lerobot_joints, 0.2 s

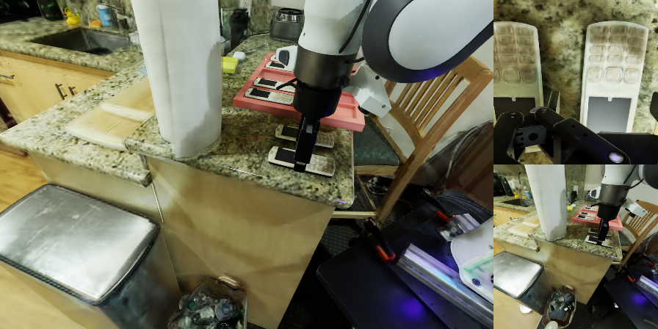R joints 18 -10 27 -145 5 136 -6, 314 312 16, 1 -1 -100, -72 69 -1, 88. Camera 31 608 335, 64 -38 -66, -46 -88 6
{"j1.pos": 18.4, "j2.pos": -10.3, "j3.pos": 26.8, "j4.pos": -144.8, "j5.pos": 5.4, "j6.pos": 135.5, "j7.pos": -5.9, "grip.pos": 100}

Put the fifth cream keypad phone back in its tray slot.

{"j1.pos": 18.7, "j2.pos": -10.9, "j3.pos": 26.8, "j4.pos": -145.2, "j5.pos": 6.4, "j6.pos": 135.5, "j7.pos": -5.1, "grip.pos": 100}
